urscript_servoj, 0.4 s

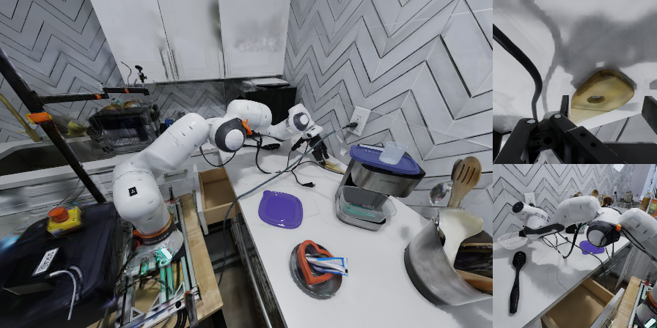R joints 12 58 -9 -51 -35 121 84, 862 -24 22, 31 -56 -77, 88 48 0, 74. Camera 157 -478 515, 35 74 -57, 90 -44 -2
servoj([0.2013, 1.0092, -0.1565, -0.8927, -0.6138, 2.1200, 1.4693])
rq_move(40)

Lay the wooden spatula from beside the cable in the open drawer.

servoj([0.1999, 1.0077, -0.1568, -0.9006, -0.6160, 2.1251, 1.4726])
rq_move(41)
